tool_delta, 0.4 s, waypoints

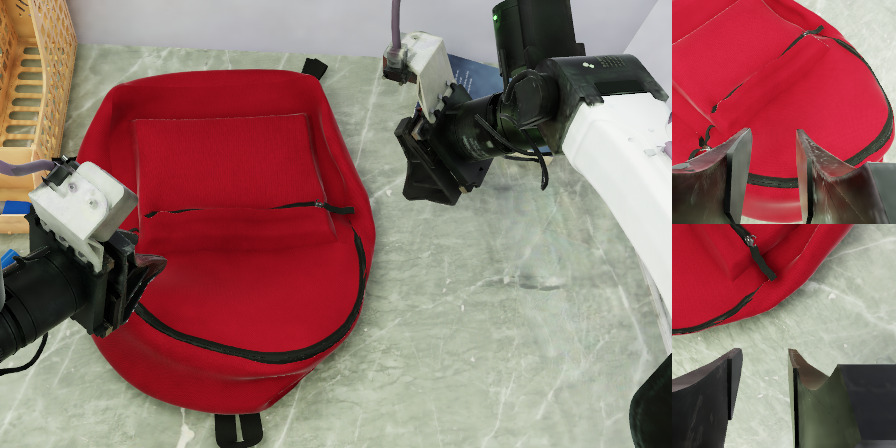R 158 588 414, -56 78 28, 46 1 89, 32. L -113 555 286, 58 31 75, 79 0 -61, 32. Camera 760, 10 86 51, 99 -12 0

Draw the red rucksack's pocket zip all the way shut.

done
